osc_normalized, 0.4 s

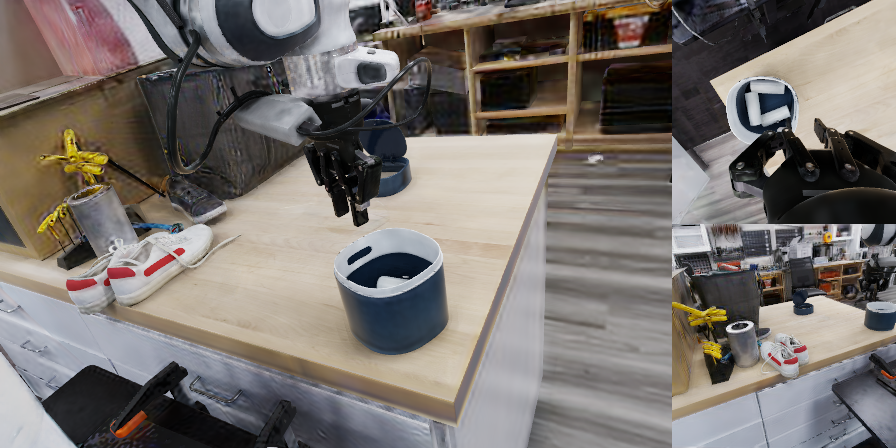R 438 -109 151, -1 3 -100, 42 91 3, 40. Camera -24 -415 431, 72 52 -47, 48 -85 -21

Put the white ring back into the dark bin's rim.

[-0.001, -0.001, 0.378, -0.003, -0.007, -0.003, -1.00]
